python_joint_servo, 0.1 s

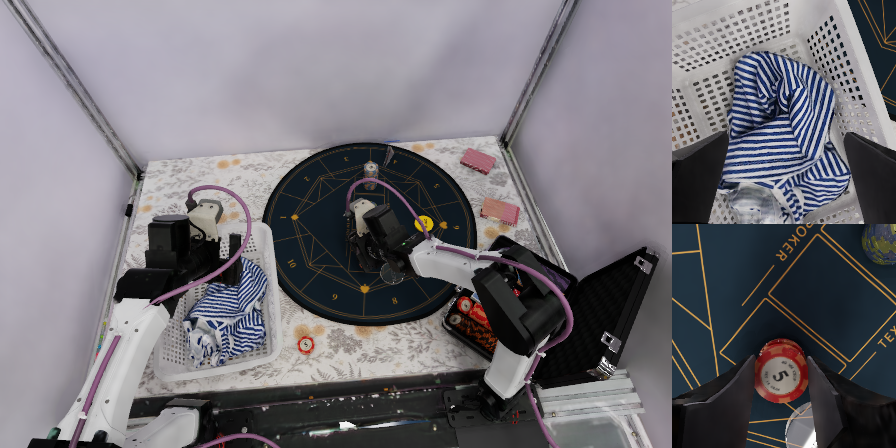R joints 31 103 58 -4 0 1, 368 -80 43, 57 34 -74, 51 -86 -1, 40. L joints -9 67 58 -37 7 4, 306 245 185, 67 -22 -71, -28 -96 3, 88. Camera -101 15 930, 54 -3 -84, -9 -100 -2
right.servo_j([0.546, 1.796, 1.018, -0.072, 0.002, 0.013])
right.gripper.move(0.040)
left.servo_j([-0.153, 1.169, 1.014, -0.651, 0.125, 0.075])
left.gripper.move(0.088)

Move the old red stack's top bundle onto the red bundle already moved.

right.gripper.move(0.030)
